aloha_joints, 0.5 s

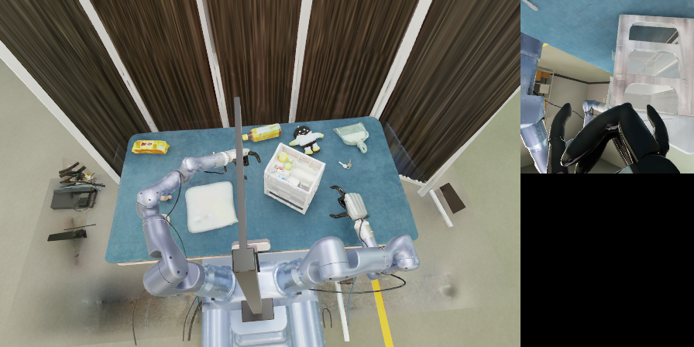R joints 5 -83 0 -71 -97 92 24, 317 -336 174, 35 80 -49, 86 -6 51, 105, tips -16 73 137, -22 164 138, -26 84 88, -42 83 81, -55 84 64. L joints -69 -86 -38 -52 14 -21 31, 487 -10 190, -56 -70 -45, 81 -58 -9, 98, tips 30 73 133, 45 158 136, 36 81 79, 48 81 65, 66 80 60. Camera -177 -32 1308, 50 -1 -87, -6 -100 -2
[-1.208, -1.508, -0.669, -0.910, 0.253, -0.370, 0.548, 0.94, 0.030, 0.073, 0.133, 0.045, 0.158, 0.136, 0.036, 0.081, 0.079, 0.048, 0.081, 0.065, 0.066, 0.080, 0.060, 0.086, -1.442, 0.006, -1.244, -1.700, 1.614, 0.426, 1.00, -0.016, 0.073, 0.137, -0.022, 0.164, 0.138, -0.026, 0.084, 0.088, -0.042, 0.083, 0.081, -0.055, 0.084, 0.064]

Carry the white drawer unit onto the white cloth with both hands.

[-1.259, -1.588, -0.774, -0.671, 0.275, -0.557, 0.678, 1.00, 0.030, 0.073, 0.133, 0.045, 0.158, 0.136, 0.036, 0.081, 0.079, 0.048, 0.081, 0.065, 0.066, 0.080, 0.060, 0.092, -1.485, 0.006, -1.196, -1.707, 1.627, 0.472, 1.00, -0.016, 0.073, 0.137, -0.022, 0.164, 0.138, -0.026, 0.084, 0.088, -0.042, 0.083, 0.081, -0.055, 0.084, 0.064]
